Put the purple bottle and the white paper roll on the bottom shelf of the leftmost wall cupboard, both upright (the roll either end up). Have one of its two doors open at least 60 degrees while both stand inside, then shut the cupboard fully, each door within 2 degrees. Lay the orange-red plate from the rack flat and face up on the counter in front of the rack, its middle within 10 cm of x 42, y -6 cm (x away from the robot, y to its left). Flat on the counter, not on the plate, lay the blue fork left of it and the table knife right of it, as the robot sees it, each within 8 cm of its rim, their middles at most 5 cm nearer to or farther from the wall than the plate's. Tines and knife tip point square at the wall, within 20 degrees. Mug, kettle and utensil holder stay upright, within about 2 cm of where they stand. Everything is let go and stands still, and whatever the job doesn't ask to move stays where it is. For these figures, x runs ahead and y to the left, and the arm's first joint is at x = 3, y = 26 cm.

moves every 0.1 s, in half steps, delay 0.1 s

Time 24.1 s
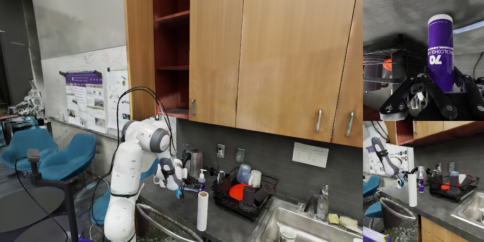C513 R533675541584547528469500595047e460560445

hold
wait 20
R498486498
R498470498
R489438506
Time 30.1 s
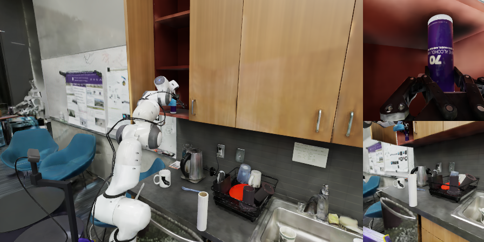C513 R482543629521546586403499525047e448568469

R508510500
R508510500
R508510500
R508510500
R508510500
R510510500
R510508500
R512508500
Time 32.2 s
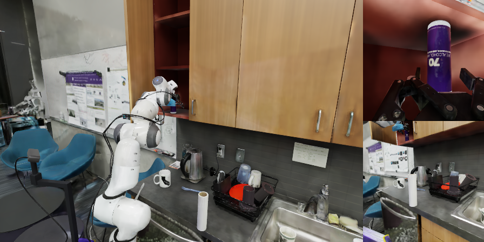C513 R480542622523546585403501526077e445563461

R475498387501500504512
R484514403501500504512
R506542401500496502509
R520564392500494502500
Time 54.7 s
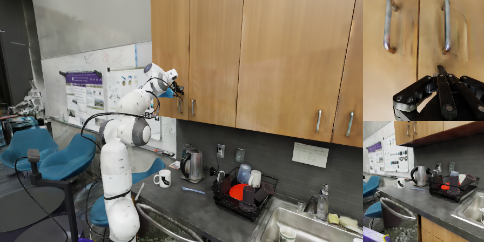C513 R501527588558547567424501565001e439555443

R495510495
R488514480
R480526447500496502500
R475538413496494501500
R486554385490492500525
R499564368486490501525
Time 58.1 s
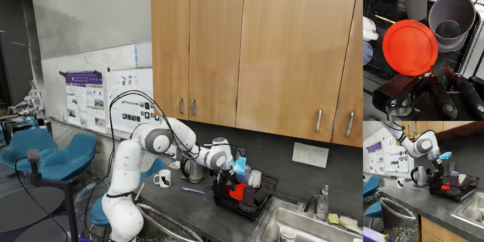C513 R578665513534593513463526411026e465562446

R505480471507502497500
R502478469507504497500
R502480467508506499500
R502480467508506499500
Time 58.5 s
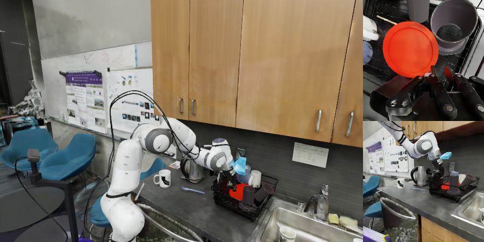C513 R579665513535593513466526410026e465562446

R498482470506504499500
R494482479
R490488490
R491494498
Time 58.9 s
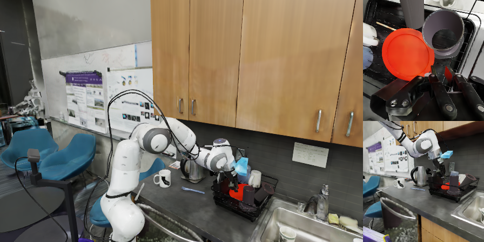C513 R580663509536592515464528411026e464561445

R496500501
R500504502
R505504503
R505504503
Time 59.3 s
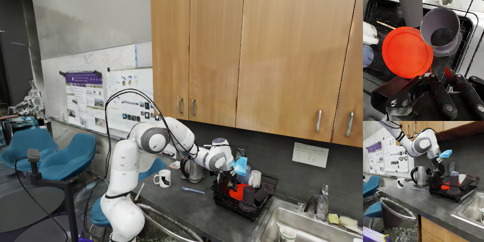C513 R579663509536592515464529411026e462560443

R507502503
R507502503
R507502503
R507502503
R507502503
R507502503
R507500503
R505500503
R504498501
hold
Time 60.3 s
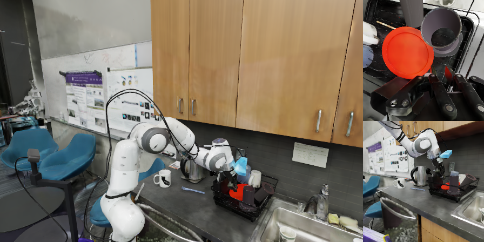C513 R579663509536592515464529411026e463560444

hold
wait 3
R504512501500502502500
R509522506501502504500
R521544514501502506500
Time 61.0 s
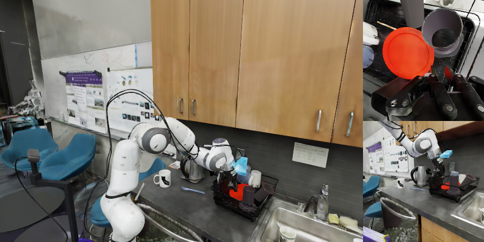C513 R579663509536592515464529411026e464561445

R532564520501500508500
R539574523501500508500
R543580522
R539570521
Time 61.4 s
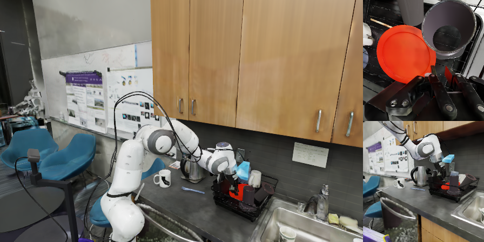C513 R582672511532593515462527412026e469564449

R534560518
R525542516
R519528513
R514516510
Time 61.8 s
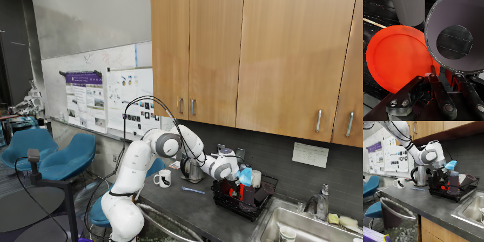C513 R586681513532594515462527411026e475569453

R512510508
R509506506
R507506507
R505504505
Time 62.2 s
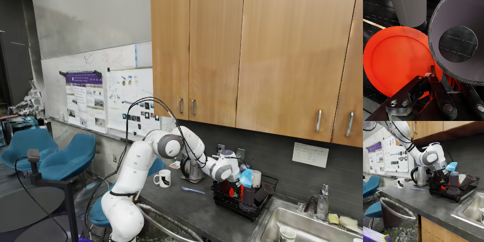C513 R588683514532594515462527411026e476571454

R503502506
R503502504
R503502504
R503500504504500499475
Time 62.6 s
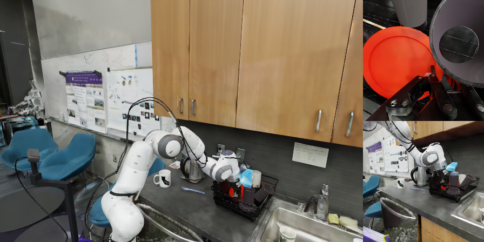C513 R588684514532594515462527411026e477571455

R503500504504500499475
R500500502502500500479
R500502500500500500485
R500502500500500500485
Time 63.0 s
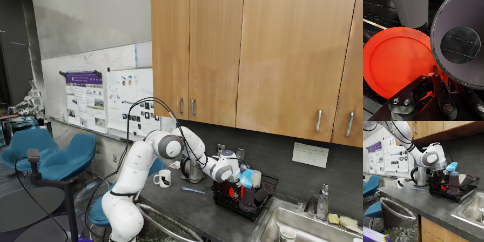C513 R588684514532593516462528412016e477571454

R500502500500500500485
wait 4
R500494500
R500486500
R500460500
R500436500
R498400498
R493372495
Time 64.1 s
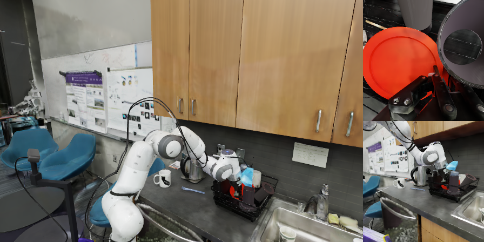C513 R590680515533593517463530412016e476571454

R490352492
R490346488
R484364481494500503490
R481386475493502503490
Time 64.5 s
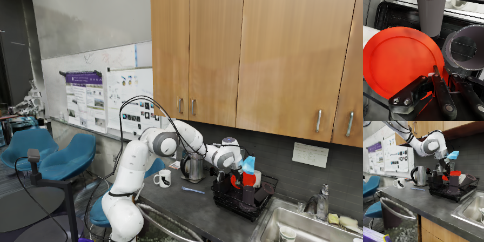C513 R591661517533592519463531412016e472567450

R468416459491502506490
R457436445491502508490
R433458415490504512490
R410472389488504514490
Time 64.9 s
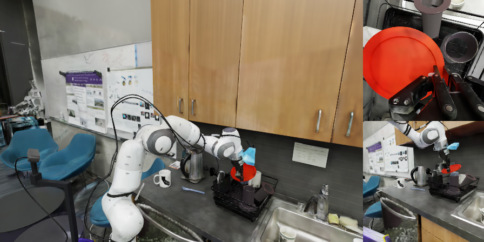C513 R589649514531593518463529412016e467563446

R378486362485502519490
R357494346486502521490
R338506345486500523490
R327516351486500523490
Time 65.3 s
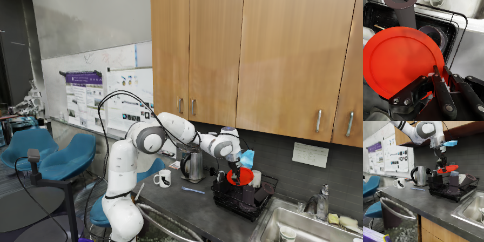C513 R577648498524596513460521411016e459558438

R318534365486500523490
R314546376486500523490
R327560394486500523490
R344570407488500521490
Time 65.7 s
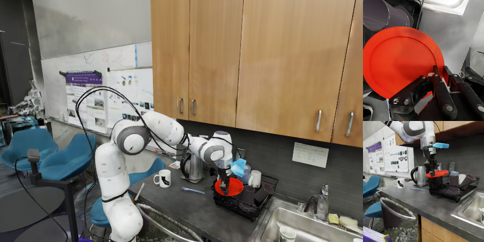C513 R555654481512599507458511410016e446554427

R376582428489500516490
R401592441488502514490
R434608464492502510490
R461622479493502505490
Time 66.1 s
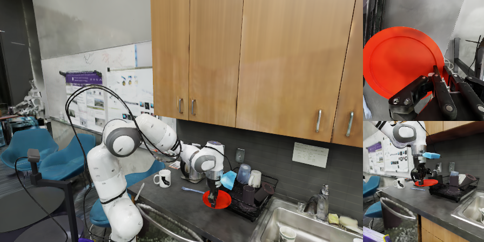C513 R539667473502600502459503409016e441553423

R482628491494502503490
R492630500495502505490
R496612503495502505490
R497592507
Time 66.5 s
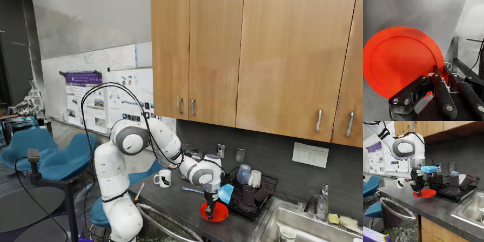C513 R536685472501600500459500409015e447554428

R497566507
R497546505
R496528503
R496516503
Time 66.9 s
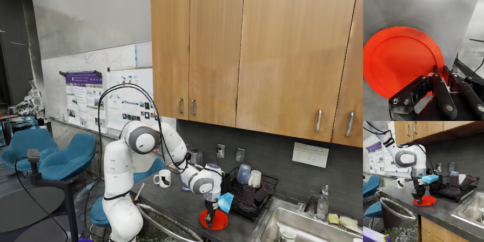C513 R536696472500600498458498409015e455556434

R496508503
R494506503
R494506501
R494506501
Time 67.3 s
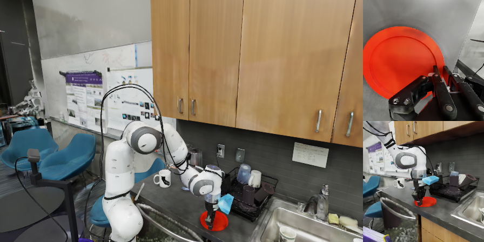C513 R537698473500600499458499409015e457557435

R492506501
R492506501
R492506501
R492506501
R494506499
R494506499
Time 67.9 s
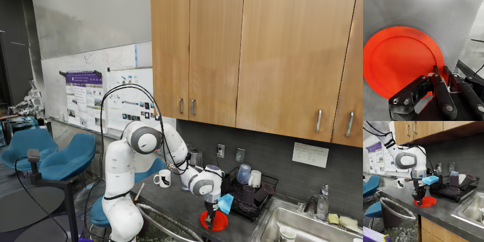C513 R537698473500600499458499409015e457557436

R494506499
R494506499
R498500498
R500496500
R500496500500502500514
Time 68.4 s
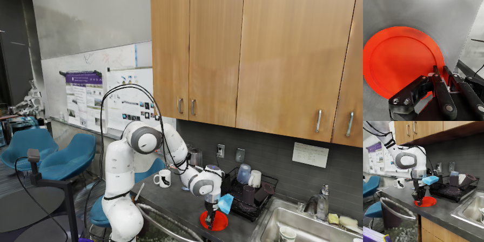C513 R537698473500600499458499409015e457557436

R500494500500502502514
R500496500500502502514
R502494498
R502478498
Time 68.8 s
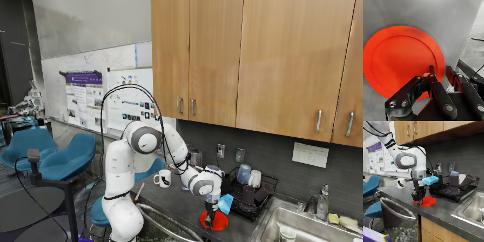C513 R536698473499600499458499409029e457557436

R502460500
R496436513498500500507
R487416527498498500507
R471402562498498500505
